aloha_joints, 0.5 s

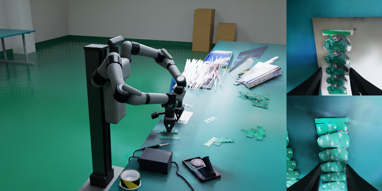R joints -49 43 -58 -102 -45 -58 -71, 423 -93 20, -1 1 -100, -25 97 2, 36. L joints -67 39 -79 -94 -41 -40 -57, 434 83 16, 1 -1 -100, 7 100 -1, 40. Torso joints 518. Base. Camera 800 -1645 819, -31 89 -34, 94 33 0
[-1.175, 0.679, -1.386, -1.635, -0.710, -0.705, -1.000, 0.44, -0.861, 0.757, -1.009, -1.779, -0.788, -1.007, -1.239, 0.40, 0.518, 0.000, 0.000, 0.000]

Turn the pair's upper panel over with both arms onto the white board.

[-1.190, 0.761, -1.308, -1.603, -0.537, -0.825, -0.911, 0.65, -0.887, 0.799, -0.954, -1.709, -0.555, -1.038, -1.163, 0.00, 0.518, 0.000, 0.000, 0.000]
